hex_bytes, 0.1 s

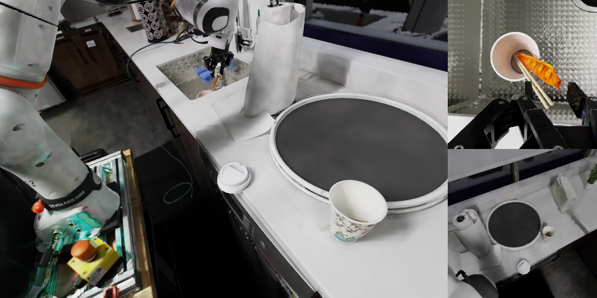R -101 426 962, -29 93 22, 85 14 51, 43. Camera 476, -11 68 73, 99 16 0

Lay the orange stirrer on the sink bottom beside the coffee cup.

80180181C80080080081D
